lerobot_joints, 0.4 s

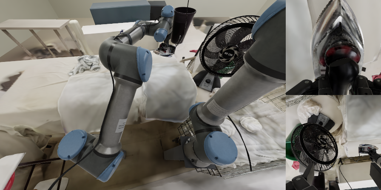R joints 1 -93 28 -23 -62 88, 261 -538 721, 47 3 -88, -3 100 2, 87. L joints -113 -143 -42 -61 89 -118, 805 -180 199, 37 -17 -91, 93 11 36, 31. Camera -49 3 660, 57 3 -82, 3 -100 -1
{"right_j1.pos": 1.0, "right_j2.pos": -93.0, "right_j3.pos": 27.6, "right_j4.pos": -23.3, "right_j5.pos": -61.9, "right_j6.pos": 88.3, "right_grip.pos": 100, "left_j1.pos": -112.7, "left_j2.pos": -142.7, "left_j3.pos": -41.9, "left_j4.pos": -61.4, "left_j5.pos": 89.3, "left_j6.pos": -118.3, "left_grip.pos": 35}

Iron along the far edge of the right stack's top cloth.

{"right_j1.pos": 1.0, "right_j2.pos": -93.0, "right_j3.pos": 27.6, "right_j4.pos": -23.3, "right_j5.pos": -61.9, "right_j6.pos": 88.3, "right_grip.pos": 100, "left_j1.pos": -117.1, "left_j2.pos": -152.5, "left_j3.pos": -26.6, "left_j4.pos": -69.0, "left_j5.pos": 81.6, "left_j6.pos": -139.3, "left_grip.pos": 0}
